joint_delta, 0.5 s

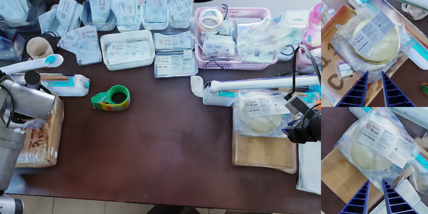R joints -39 -56 13 -67 -70 78 -134, 474 -386 135, 30 27 -92, 69 -73 1, 29. L joints -46 46 -19 -69 28 87 31, 499 445 140, 26 39 -88, 73 -68 -8, 30. Camera 194 12 1028, 35 1 -94, 4 -100 0

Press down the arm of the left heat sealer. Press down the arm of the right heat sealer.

R527491475443535463634471 L474505496481502491534470
